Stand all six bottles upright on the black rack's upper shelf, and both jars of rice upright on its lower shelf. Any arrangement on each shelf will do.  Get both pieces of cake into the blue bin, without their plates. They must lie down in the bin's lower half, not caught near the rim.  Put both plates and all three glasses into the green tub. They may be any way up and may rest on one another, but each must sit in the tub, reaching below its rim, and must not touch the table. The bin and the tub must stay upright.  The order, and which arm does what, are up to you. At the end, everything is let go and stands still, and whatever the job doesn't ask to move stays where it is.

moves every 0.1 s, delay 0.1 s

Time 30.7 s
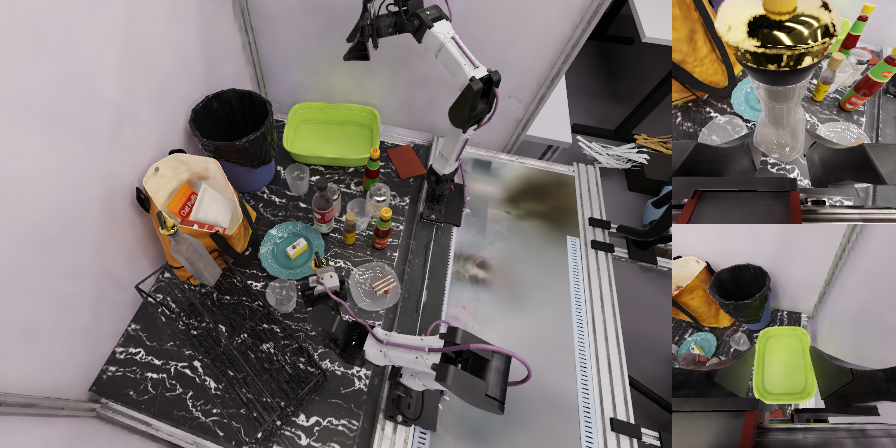C558 R505645490404527510511501599087 L487711338479519596598497522057

L500500500500500500460
L500500500500500500460
L500495500
L500490500
L500485500
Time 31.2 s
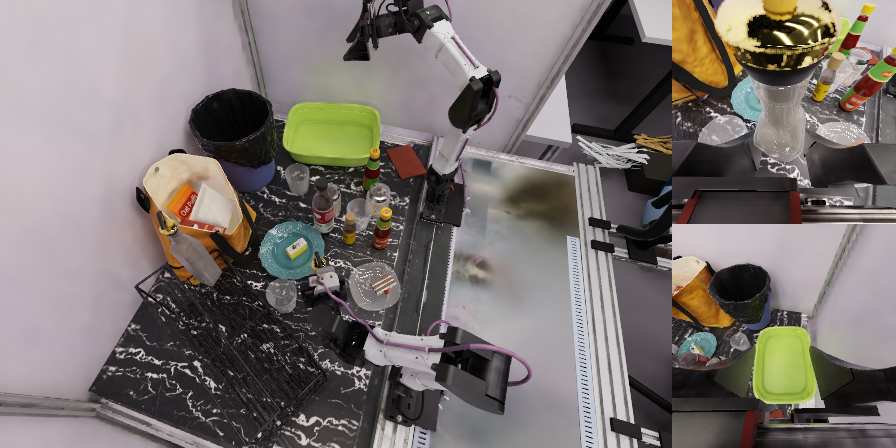C558 R505645490404527510511501599087 L487711338479519596598496522057

L500480500
L499471501
L498462502502501504490
L497446502502501505490
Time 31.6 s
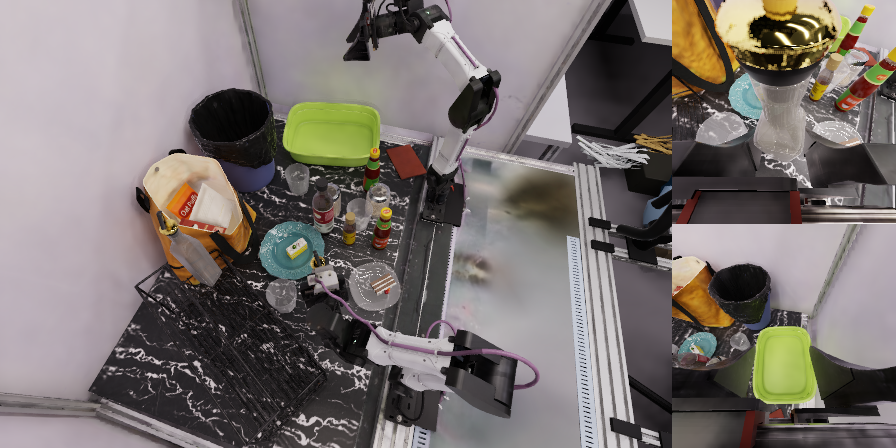C558 R505645490404527510511501599087 L487706337479522595597493523057

L498435502502501505490
L499428502502500505490
L501427501502499503460
L496434500501494501460
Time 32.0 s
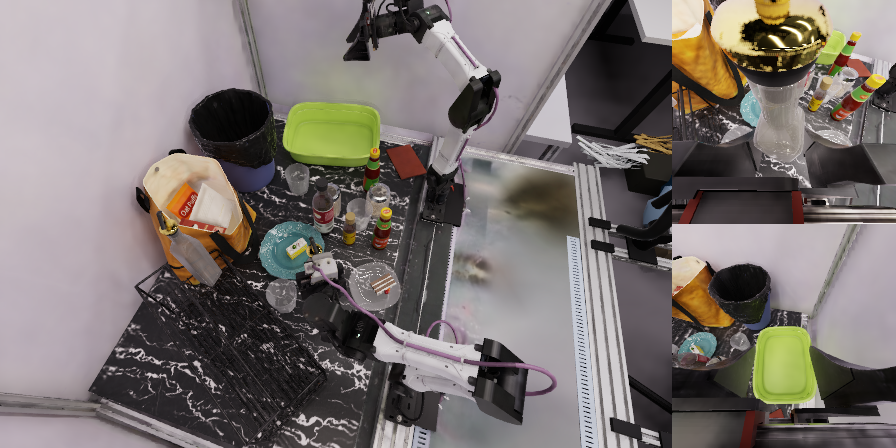C558 R505645490404527510511501599087 L486688338478519596597497523056

L490439499501489499460
L491459498501490499490
L494475498501493500490
L496489498501497500490
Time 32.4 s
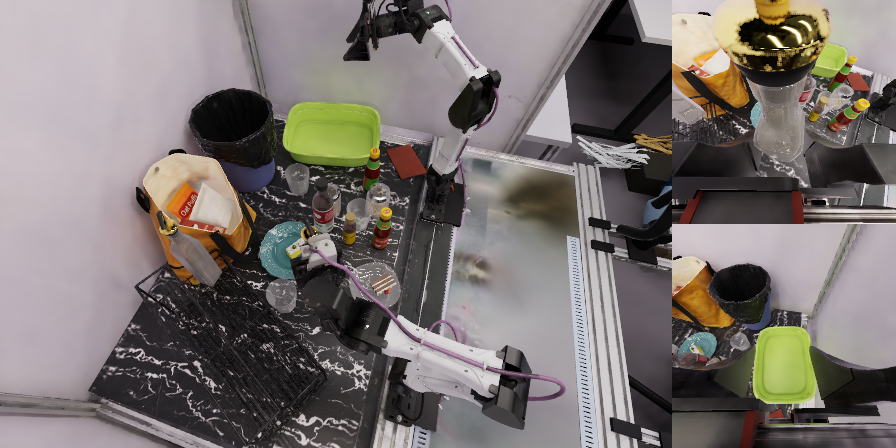C558 R505645490404527510511501599087 L484675338471520593595496531056

L498491499
L498487501503500504490
L497484501503500505490
L497484501503500506490
